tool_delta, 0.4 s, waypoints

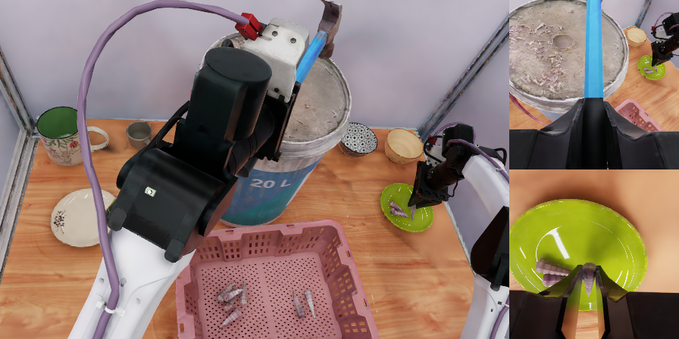R 573 835 534, 1 96 27, 98 4 -19, 14. L 90 386 366, 47 26 84, 88 -8 -47, 21. Camera 867, 13 81 57, 99 -16 0

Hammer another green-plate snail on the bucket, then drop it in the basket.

R536468339492556524486 L499497495500500500479
